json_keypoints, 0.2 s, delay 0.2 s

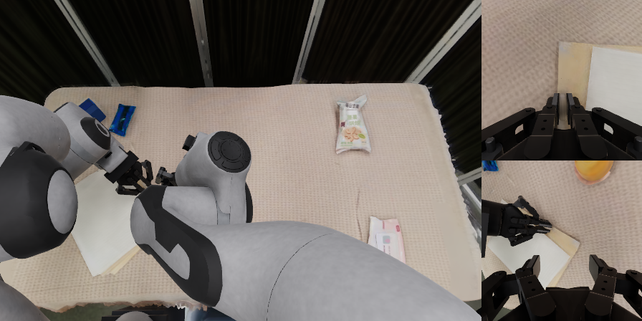R 355 118 190, 8 42 -90, -27 -86 -43, 59. L 403 245 23, -39 -47 -79, -76 65 -1, 9. Camera 162 -36 873, 37 0 -93, -1 -100 0
{"right": {"points": [346.4, 67.2, 298.0, 366.3, 152.2, 206.6, 344.7, 83.7, 172.7]}, "left": {"points": [450.0, 302.1, 117.7, 391.6, 254.7, 23.0, 413.5, 235.9, 23.3]}}

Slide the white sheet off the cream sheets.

{"right": {"points": [348.3, 139.4, 240.9, 332.0, 239.7, 165.5, 339.8, 174.6, 119.7]}, "left": {"points": [461.1, 339.3, 118.7, 421.8, 278.0, 22.8, 440.1, 269.6, 22.7]}}
